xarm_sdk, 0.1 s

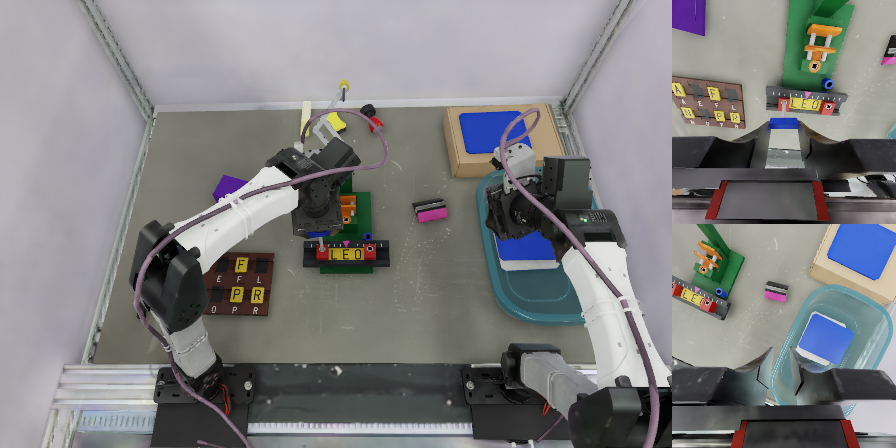R 272 -265 200, 64 31 -71, 43 -90 0, 30. L 279 75 147, 34 3 -94, 12 -99 1, 43. Camera -167 8 959, 49 4 -87, 1 -100 -4
right.set_servo_cartesian([271.8, -265.5, 200.0, 179.9, -45.0, 25.7])
right.set_gripper_position(275)
left.set_servo_cartesian([279.3, 75.4, 147.2, 179.3, -19.7, 6.9])
left.set_gripper_position(403)

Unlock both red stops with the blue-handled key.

right.set_servo_cartesian([271.8, -265.5, 200.1, 179.9, -45.0, 25.7])
right.set_gripper_position(283)
left.set_servo_cartesian([278.1, 76.9, 150.3, 179.7, -19.6, -2.9])
left.set_gripper_position(304)
